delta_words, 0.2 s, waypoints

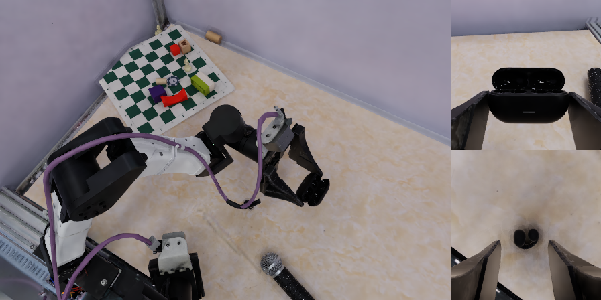R -95 706 13, -10 72 69, 99 -1 15, 43. L 165 547 163, 80 -12 -58, -59 -2 -81, 69. Camera 753, 1 92 40, 100 -1 0

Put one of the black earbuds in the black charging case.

R down 22 away 6 ccw 1 close 1 L right 0 ccw 1 close 41
